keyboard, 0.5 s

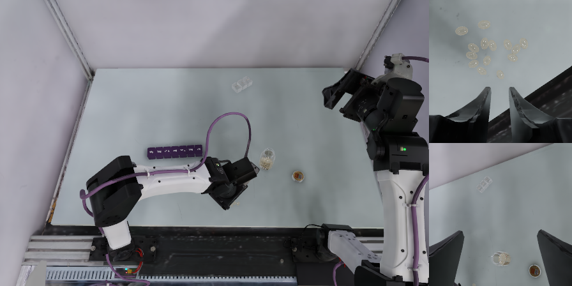R 311 581 478, -4 32 95, 92 37 -9, 85. L 19 911 322, 21 96 21, 69 1 -72, 20. Camera 963, -1 86 51, 100 1 0

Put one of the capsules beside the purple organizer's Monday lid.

L> d3 f16 w1 x2
